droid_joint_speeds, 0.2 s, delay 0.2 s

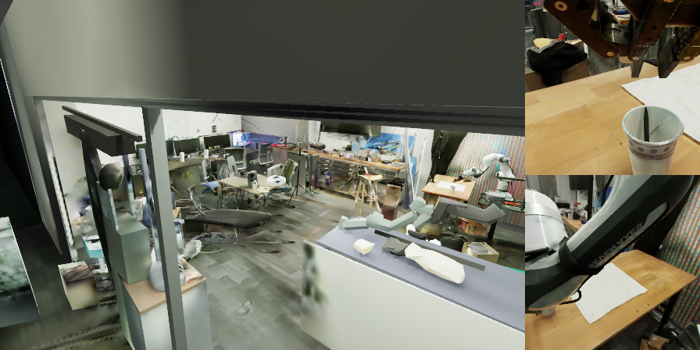R joints 44 16 0 -114 -57 129 113, 554 349 179, 60 -32 -73, -50 -86 -3, 20. Camera 66 5241 1471, 65 -70 -29, -73 -68 0

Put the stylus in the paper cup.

[0.00, 0.01, -0.01, 0.01, 0.02, 0.00, -0.03, 0.78]
